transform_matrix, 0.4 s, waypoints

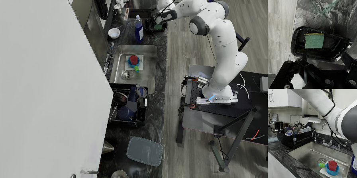R 525 -565 284, 18 -34 -92, 92 40 3, 83. Camera 352 660 1324, 19 -42 -88, -97 -24 -10
matrix: -0.359 0.917 0.176 0.525 0.851 0.399 -0.341 -0.565 -0.382 0.027 -0.924 0.284; gripper: 0.083

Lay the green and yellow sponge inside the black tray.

matrix: -0.350 0.926 0.142 0.514 0.860 0.378 -0.342 -0.560 -0.371 0.003 -0.929 0.285; gripper: 0.082
